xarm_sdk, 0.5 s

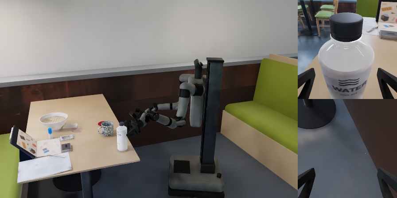R 578 -275 -202, 72 -12 -69, 4 -98 22, 89. L 530 614 124, 74 64 -21, 66 -75 1, 89. Base. Camera 208 2114 910, 10 -93 -34, -99 -11 0
right.set_servo_cartesian([578.1, -275.3, -202.2, 162.5, -43.9, 14.9])
right.set_gripper_position(841)
left.set_servo_cartesian([530.4, 613.8, 123.7, 177.5, -77.6, 43.6])
left.set_gripper_position(839)
base.move(0.0, 0.0, 0.0)

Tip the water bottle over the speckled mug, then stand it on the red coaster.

right.set_gripper_position(846)
left.set_servo_cartesian([543.0, 623.7, 123.6, 177.5, -77.7, 43.6])
base.move(-0.3, 0.0, 0.0)
